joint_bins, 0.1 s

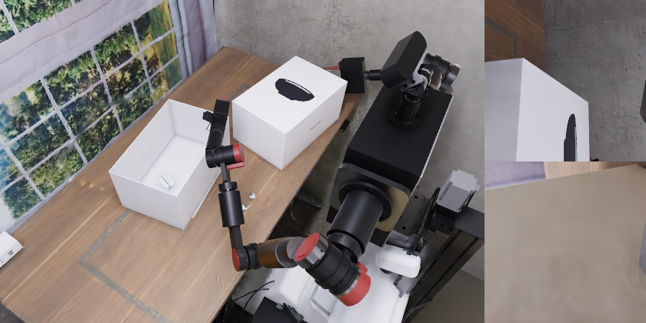R joints 98 -88 -15 -97 64 89 19, 376 -587 138, 94 15 -32, -33 7 -94, 63. L joints -119 -100 132 -93 -33 46 -62, 550 -62 283, 45 -86 -24, -5 -29 96, 62. Camera -28 759 1190, 34 -55 -76, -85 -52 0

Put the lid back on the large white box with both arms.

128 128 128 128 128 128 128 226 132 130 131 124 120 121 118 224
